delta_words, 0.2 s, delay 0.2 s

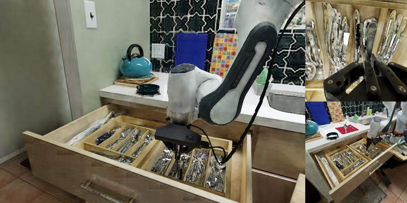R 97 426 587, 3 98 18, -94 -3 33, 9. Camera 298, 0 34 94, 100 0 0

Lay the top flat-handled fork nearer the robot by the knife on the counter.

R right 11 up 18 near 4 ccw 1 tipright 1 close 9
